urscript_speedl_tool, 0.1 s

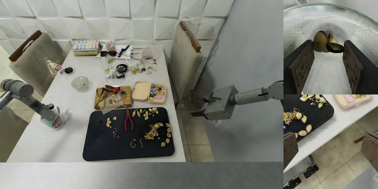R 266 550 355, -47 82 33, 57 0 82, 78. L -512 684 371, 2 100 5, 86 1 -52, 33. Base. Head 0 52. Camera 720, 0 78 62, 100 1 0

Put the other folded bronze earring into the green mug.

speedl(in_tool([0.000, 0.000, 0.000, 0.00, 0.00, 0.00]), a=5) # right
rq_move(0) # right
speedl(in_tool([-0.007, -0.001, 0.051, 0.00, 0.00, 0.00]), a=5) # left
rq_move(164) # left
set_base([0.000, 0.000, 0.00])
set_head([0.00, 0.00])
